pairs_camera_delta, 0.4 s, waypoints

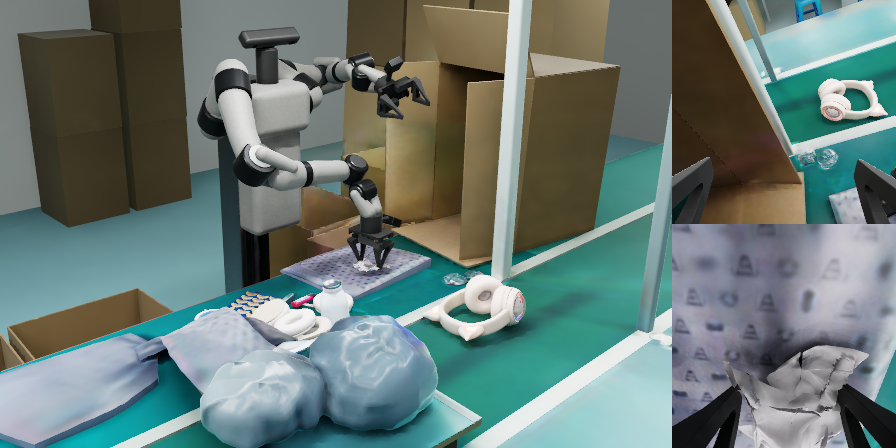R 89 99 1984, -1 93 36, 76 23 -60, 61. L 206 -306 2016, 59 59 -55, -81 44 -39, 89. Camera 818, 0 -94 -34

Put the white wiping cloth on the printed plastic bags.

R: position x=+6 y=+3 z=+7 rotation rx=-0.8 ry=+0.0 rz=-0.7 grip=+29
